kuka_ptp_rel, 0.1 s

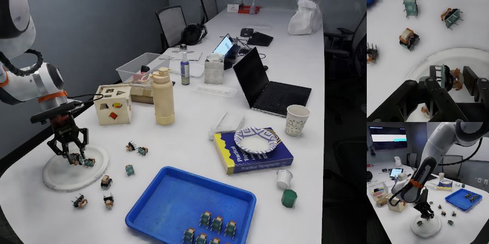R joints 21 52 13 -94 -26 104 9, 447 212 75, -36 -54 -76, -67 72 -18, 41. Camera 20 -385 641, 76 34 -56, 38 -92 -4

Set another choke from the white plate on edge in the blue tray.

GRIP(0.0)
